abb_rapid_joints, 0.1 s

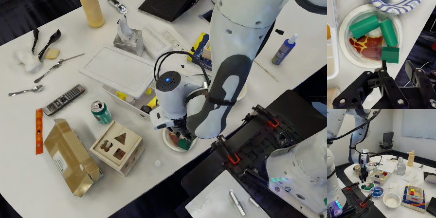R joints 1 33 17 -145 -34 161 -61, 317 164 96, -21 -8 -98, -91 -34 22, 39. Camera 151 400 896, 35 -28 -89, -63 -78 0
MoveAbsJ [1.0,32.9,17.4,-145.3,-34.0,161.0,-60.8], vmax, fine, tool0;
g_MoveTo 38.6;

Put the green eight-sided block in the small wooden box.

MoveAbsJ [1.7,33.0,16.8,-145.6,-34.2,162.2,-60.5], vmax, fine, tool0;
g_MoveTo 38.2;
